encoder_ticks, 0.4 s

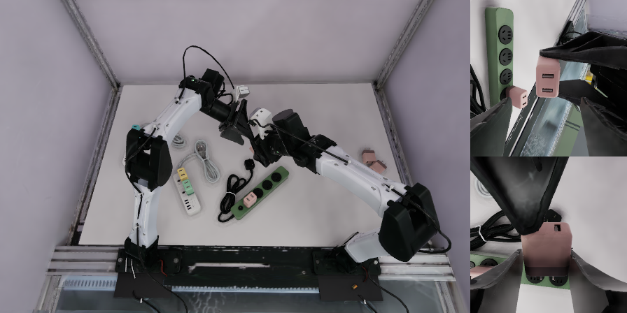R joints 37 84 64 -23 -10 -8, 307 -47 174, 49 58 -65, 76 -65 0, 41. L joints -23 127 118 -67 60 -6, 342 1 198, -23 -84 -49, -31 -41 86, 65. Camera -152 10 945, 49 3 -87, 1 -100 -3
2465,3000,2779,1789,1936,1953,41,1783,3490,3386,1287,2730,1981,65

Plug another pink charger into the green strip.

2465,3000,2779,1789,1936,1953,0,1785,3497,3394,1278,2744,1990,65
